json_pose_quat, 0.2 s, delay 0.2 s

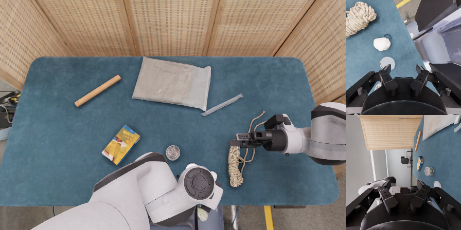R 447 -200 193, -10 99 1, -1 1 -100, 78. L 289 -62 61, 0 0 -100, -92 39 0, 76. Camera 263 -6 860, 36 3 -93, 10 -100 0
{"right": {"position": [0.447, -0.200, 0.193], "rotation": [0.709, -0.704, -0.034, 0.038], "gripper": 0.078}, "left": {"position": [0.289, -0.062, 0.061], "rotation": [0.002, -0.551, 0.834, 0.000], "gripper": 0.076}}

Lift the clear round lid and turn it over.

{"left": {"position": [0.327, -0.072, 0.060], "rotation": [0.001, -0.588, 0.809, -0.001]}}
